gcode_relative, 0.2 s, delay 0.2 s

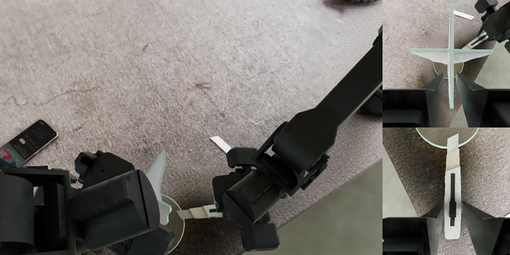R -55 -4 32, 13 26 -96, 92 -40 2, 24. L -13 191 190, 23 -36 -91, -84 -54 -1, 20. Camera -185 172 664, 46 -26 -85, -49 -87 0

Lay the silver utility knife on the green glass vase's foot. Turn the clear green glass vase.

T1 G91 G1 X0.4 Y0.4 Z-0.4 A0.2 B-0.1 C0.4 S0.0
T2 G91 G1 X0.0 Y0.0 Z0.0 A0.0 B0.0 C0.0 S21.1
